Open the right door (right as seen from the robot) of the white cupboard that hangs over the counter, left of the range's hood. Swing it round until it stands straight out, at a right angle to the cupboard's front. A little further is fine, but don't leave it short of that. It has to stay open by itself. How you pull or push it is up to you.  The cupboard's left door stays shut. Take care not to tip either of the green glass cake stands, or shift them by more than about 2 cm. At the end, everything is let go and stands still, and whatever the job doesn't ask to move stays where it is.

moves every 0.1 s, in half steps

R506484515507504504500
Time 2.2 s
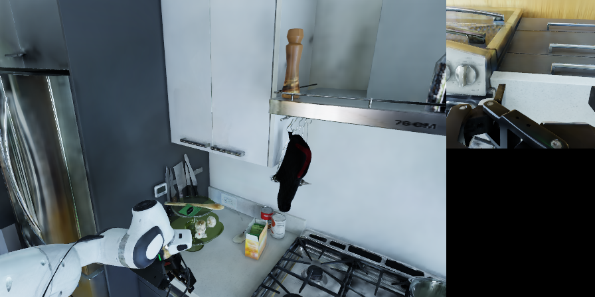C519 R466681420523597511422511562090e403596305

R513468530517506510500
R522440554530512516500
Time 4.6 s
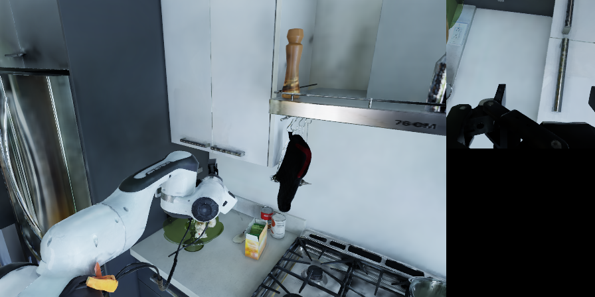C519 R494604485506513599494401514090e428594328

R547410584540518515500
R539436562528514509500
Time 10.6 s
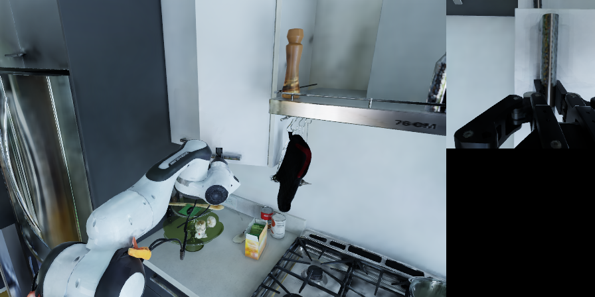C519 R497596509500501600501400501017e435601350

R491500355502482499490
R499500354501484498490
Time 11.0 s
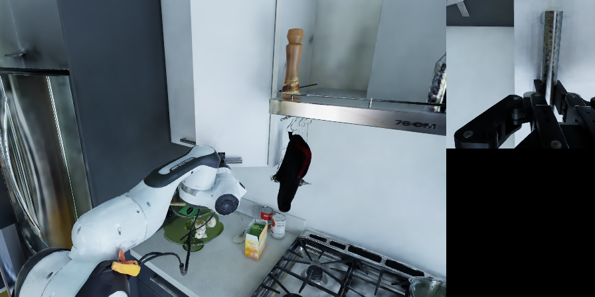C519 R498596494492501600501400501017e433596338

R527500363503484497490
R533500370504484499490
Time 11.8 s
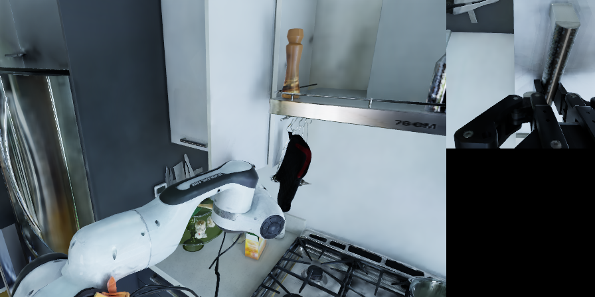C519 R514596468480500598500400500017e435595328

R534500446501488502490
R522500460501486502490
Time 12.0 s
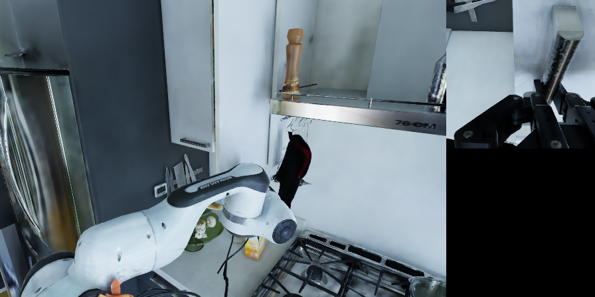C519 R519596464479500598500400500017e437595329

R513500467501486502490
R512500469501486502490
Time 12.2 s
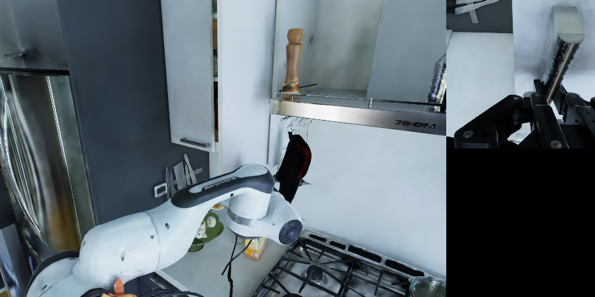C519 R520596463477500597500400500017e438596330

R514500469501488502490
R516500468501490502490
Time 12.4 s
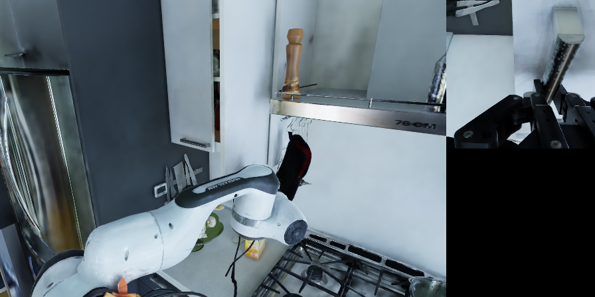C519 R521596463475500597500400500017e439596331

R512500471501492502490
R512500471501492502490
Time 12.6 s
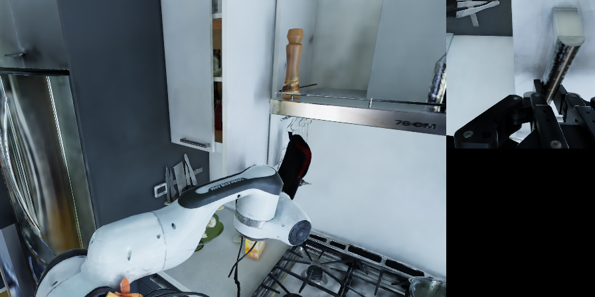C519 R522596462474500597500400500017e440596332

R513500473502492501490
R515500473502492499490
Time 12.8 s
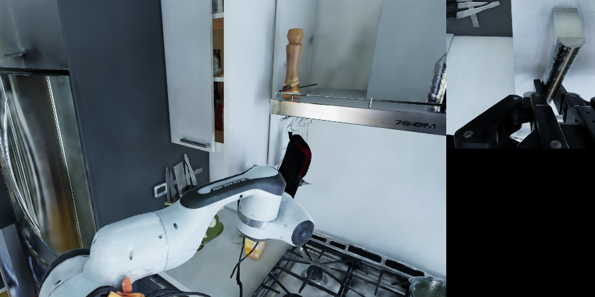C519 R523596462473500596500400500017e441597333

R515500473502494499490
R511500474
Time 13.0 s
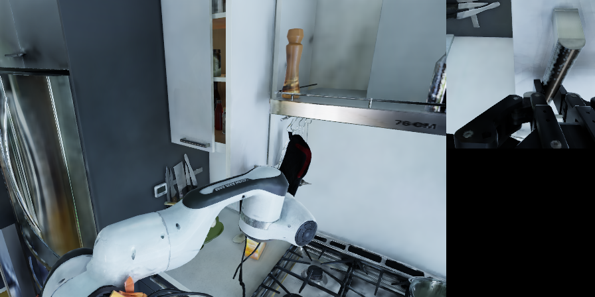C519 R525596461472500596500400500017e442597333

R508500477
R502500479
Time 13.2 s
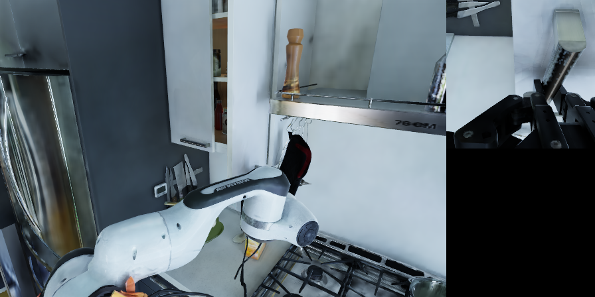C519 R525596461472500596500400500017e442597334

R500500479
R498500480
R498500480
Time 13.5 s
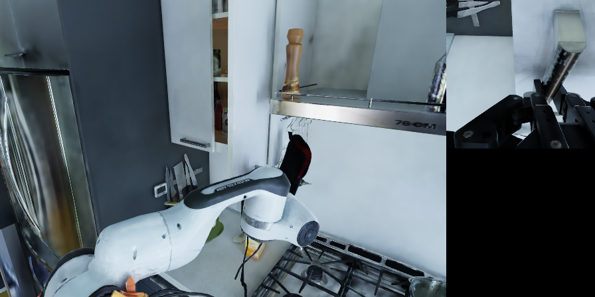C519 R525596461472500596500400500017e442597334

R496500480
R496500480
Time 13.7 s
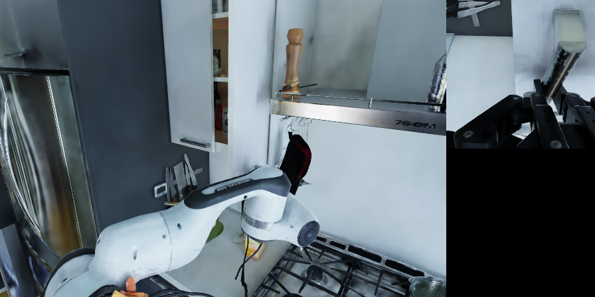C519 R526596461472500596500400500017e442597334

R496500480
R496500480
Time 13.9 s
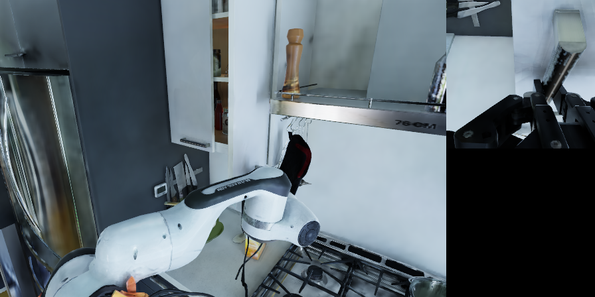C519 R526596461472500596500400500017e442597334

R494500481
R494500481
R494500481
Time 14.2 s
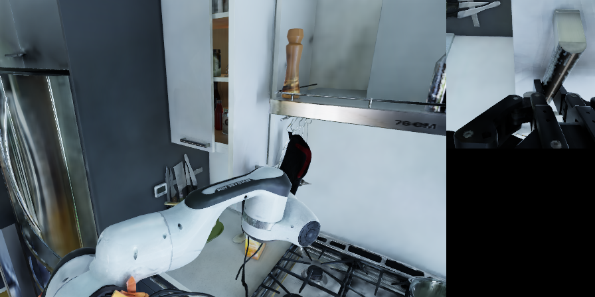C519 R526596461472500596500400500017e442597334

R496500478502496501540
R497500474502496501540
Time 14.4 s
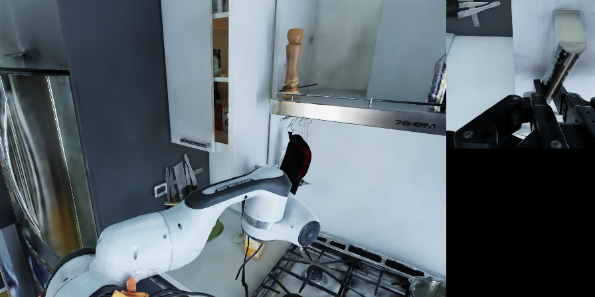C519 R526596460472500596500400500023e442597334

R504500449502496501540
R510500433501498502540
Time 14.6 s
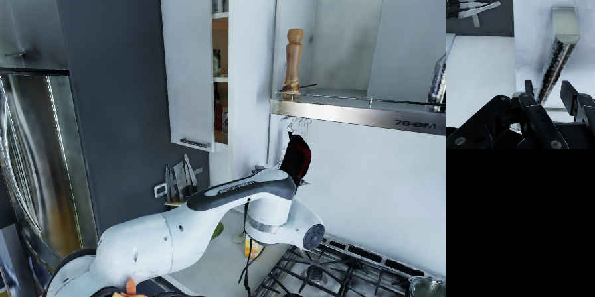C519 R528596457471501596500400501042e443597333

R508498421502498501540
R504496420502498501540
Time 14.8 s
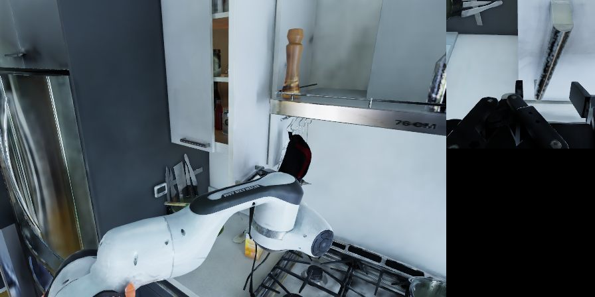C519 R530597453472501596500400501056e443597332

R495492426502496501534
R488492439502496501525
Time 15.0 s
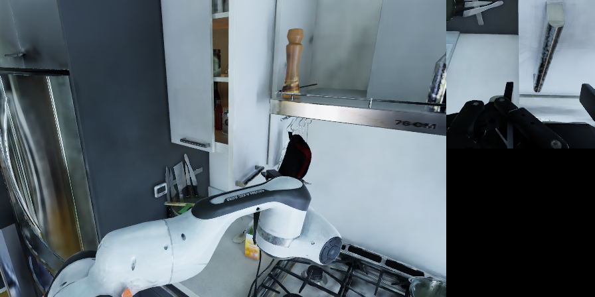C519 R533597446472501596500400501080e443597330

R484492453502496501515
R481494464502498501505
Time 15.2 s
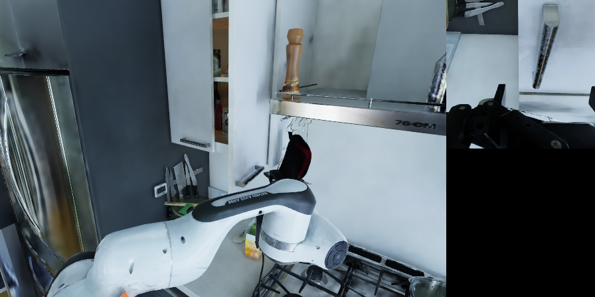C519 R534597443471501596500400501091e443597330

R481494470
R480494473
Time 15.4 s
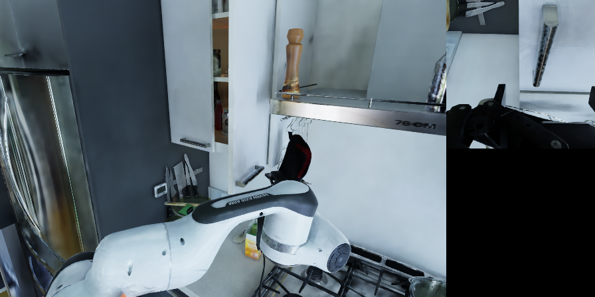C519 R534597440472502596500400502090e443596329

R480492475
R480492475
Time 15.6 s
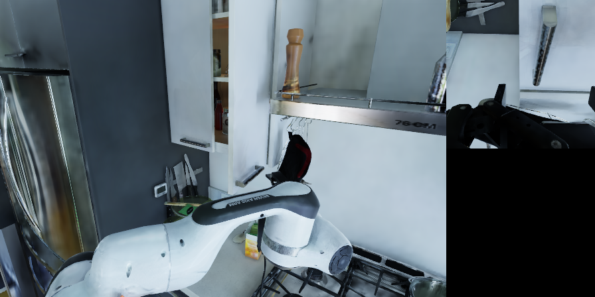C519 R535597439472502596500400502090e443596328

R480492475
R479492477
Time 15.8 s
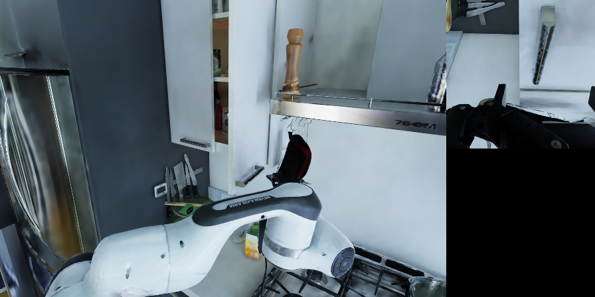C519 R535597437472502596500400502090e443596328

R478492483
R476492490
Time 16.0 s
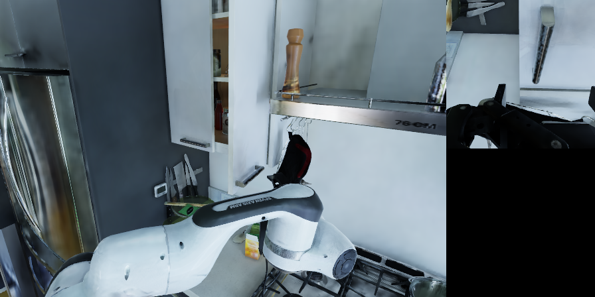C519 R535597436472502596500400502090e443596328

R475494493
R476494495
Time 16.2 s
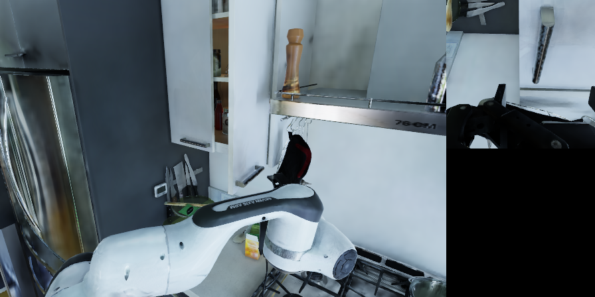C519 R535597436472502596500400502090e443596328

R476494495
R478492496
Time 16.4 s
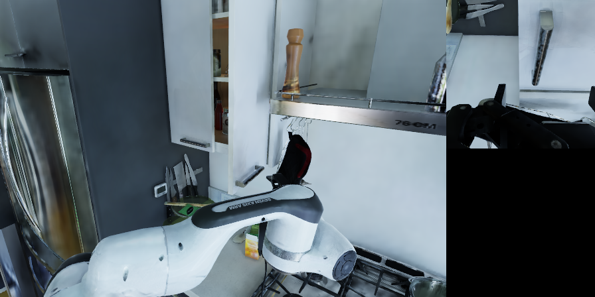C519 R534596435471501596501400501090e442596327

R483494499
R488496501
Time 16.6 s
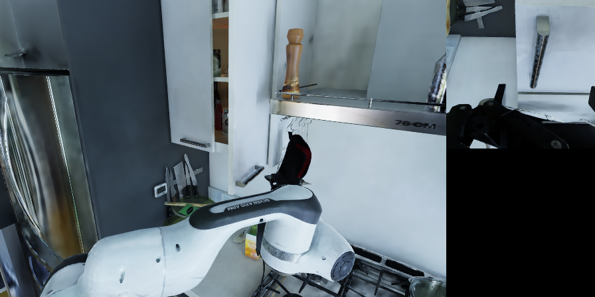C519 R532596435470500596501400500090e441596326

R495500504
R500502506
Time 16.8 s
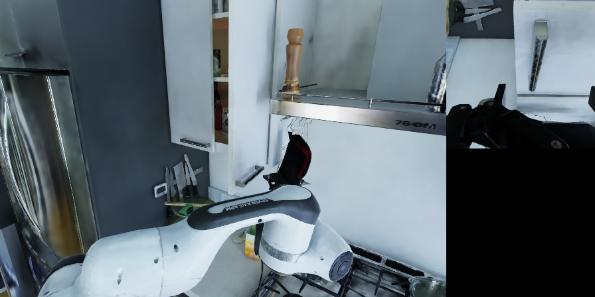C519 R531595435470500595501400500090e441595325

R506504505
R507502504
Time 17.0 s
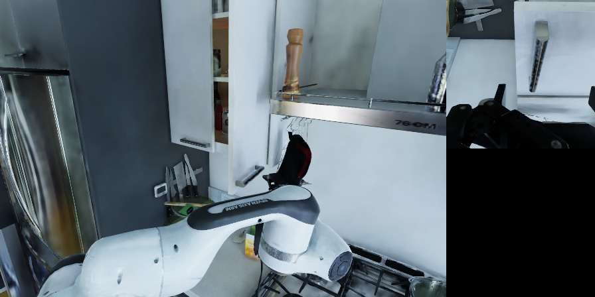C519 R531596435470500595501400500090e440595325

R507502504
R507500504
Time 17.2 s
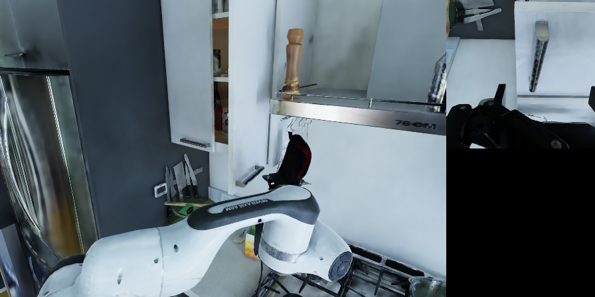C519 R531596435470500595501400500090e440595325

R507500504
R507500504
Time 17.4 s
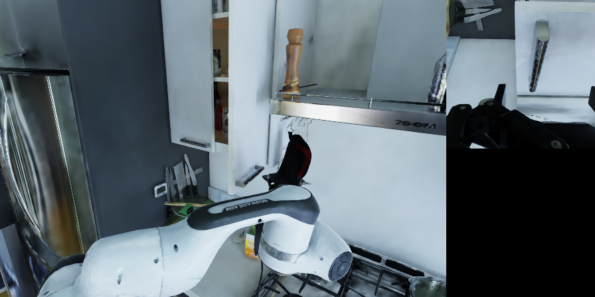C519 R531596435470500595501400500090e440595325

R507500504
R505500503
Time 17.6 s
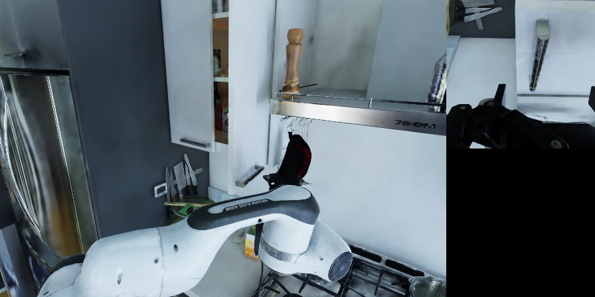C519 R532596435470500596500400500090e440595325

R505500503
R503500503
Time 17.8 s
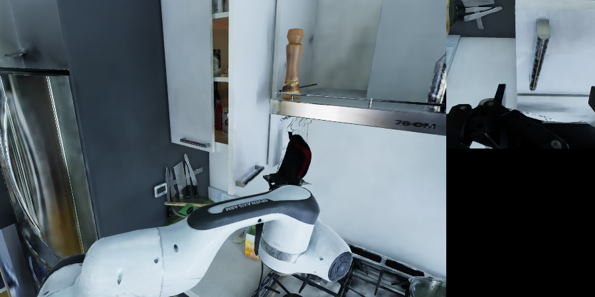C519 R532596435471500596500400500090e441595325

hold
hold
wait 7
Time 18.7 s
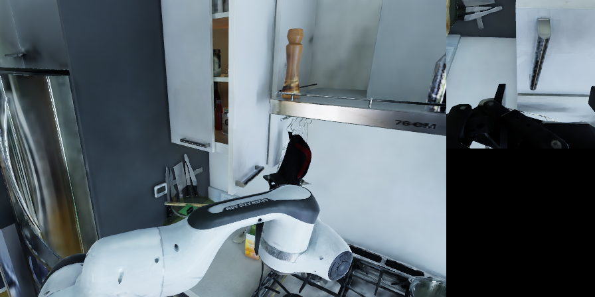C519 R532596436471500596500400500090e441596326

hold
hold
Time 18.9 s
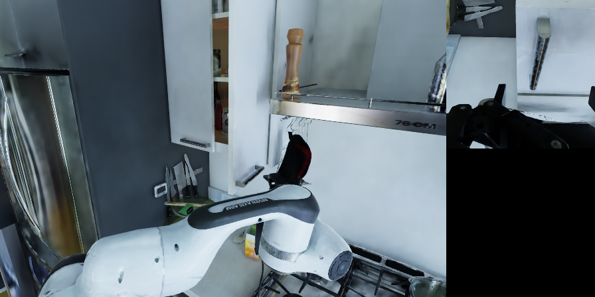C519 R532596436471500596500400500090e441596326

done
